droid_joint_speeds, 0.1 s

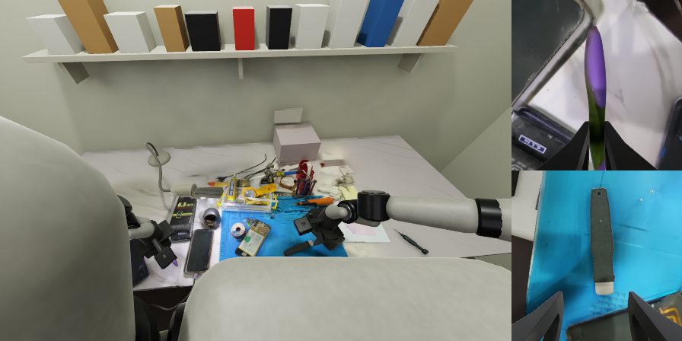R joints -36 65 -75 -122 -14 25 -47, 323 -129 96, -9 26 -96, 95 30 0, 45. L joints -65 62 -112 -81 -29 -20 -22, 286 357 72, -6 -8 -99, -71 71 -1, 10. Torso joints 658. Base. Camera 63 59 683, 69 0 -72, 0 -100 0

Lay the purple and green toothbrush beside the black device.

[0.00, -0.17, -0.02, 0.08, -0.11, 0.00, -0.08, 0.49, 0.14, -0.02, 0.01, 0.13, -0.10, 0.00, 0.12, 1.00, 0.000, 0.000, 0.000, 0.00]
